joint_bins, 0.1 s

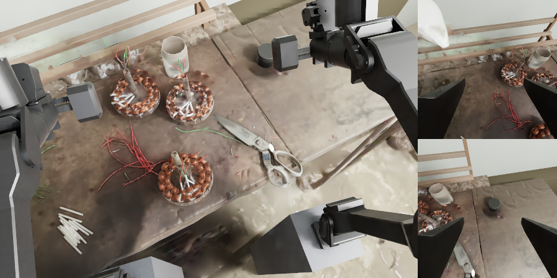R joints -1 73 75 -44 0 0, 365 -260 275, 74 -2 -67, -2 -100 1, 86. L joints 1 70 74 -43 0 1, 357 258 287, 78 1 -63, 0 -100 -1, 86. Camera -15 56 763, 41 -11 -91, -28 -96 0

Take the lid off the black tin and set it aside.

126 146 136 128 127 128 255 128 128 128 128 128 128 254
